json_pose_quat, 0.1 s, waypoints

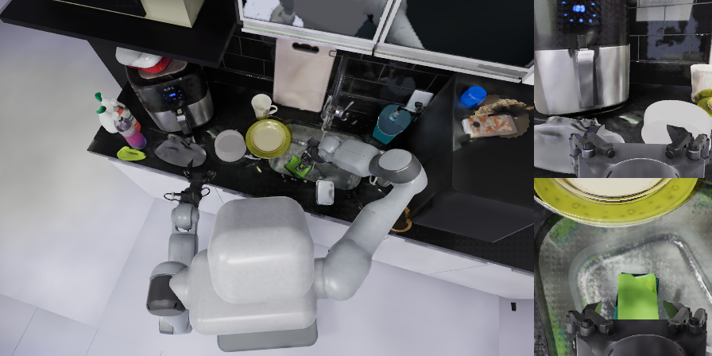R 565 -227 -45, 26 29 -92, 77 -64 1, 88. L 532 216 105, 95 -13 -27, -13 -99 0, 89. Camera -40 -47 1248, 38 -1 -92, -6 -100 -2
{"right": {"position": [0.565, -0.227, -0.045], "rotation": [0.080, -0.888, -0.415, -0.182], "gripper": 0.088}, "left": {"position": [0.532, 0.216, 0.105], "rotation": [0.042, 0.796, -0.051, 0.602], "gripper": 0.089}}

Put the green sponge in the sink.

{"right": {"position": [0.557, -0.222, 0.021], "rotation": [0.081, -0.886, -0.417, -0.186], "gripper": 0.089}}
